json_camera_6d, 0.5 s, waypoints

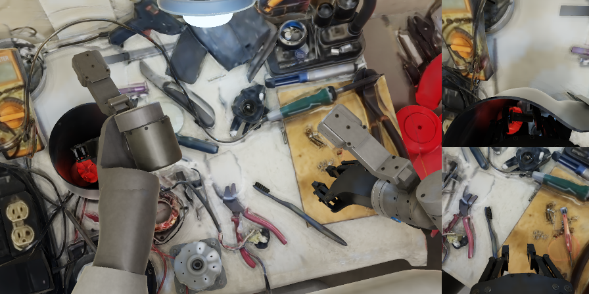R 161 50 900, -41 -8 91, 69 -68 25, 26. L -206 -3 946, -45 2 89, 83 -34 43, 34. Camera 965, 0 -31 -95
{"right": {"position": [0.161, 0.050, 0.900], "rotation": [-0.598, -0.727, -0.338, 0.687, -0.681, 0.251], "gripper": 0.026}, "left": {"position": [-0.206, -0.003, 0.946], "rotation": [-0.313, -0.940, -0.136, 0.834, -0.340, 0.434], "gripper": 0.034}}

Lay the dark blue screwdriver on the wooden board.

{"right": {"position": [0.020, -0.007, 0.942], "rotation": [-0.781, -0.532, -0.327, 0.434, -0.839, 0.329], "gripper": 0.032}, "left": {"position": [-0.208, -0.005, 0.936], "rotation": [-0.307, -0.938, -0.162, 0.830, -0.347, 0.436], "gripper": 0.049}}
